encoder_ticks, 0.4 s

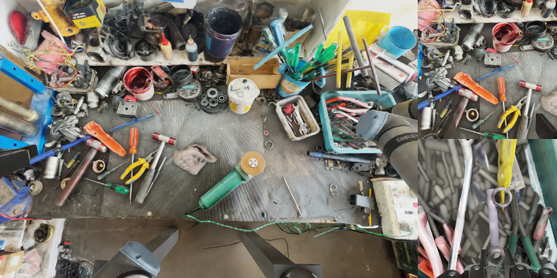R joints -106 -115 -104 -46 98 93, 559 -562 65, 12 11 -99, -94 32 -8, 22. L joints -44 -53 -111 -86 69 42, 376 362 428, 49 -1 -87, 0 -100 1, 88. Camera 294 -10 795, 28 1 -96, 2 -100 -1
846,742,865,1524,3163,3107,22,1546,1448,787,1075,2833,2522,88

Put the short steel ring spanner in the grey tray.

852,815,783,1589,3171,3109,0,1546,1448,787,1075,2833,2522,88
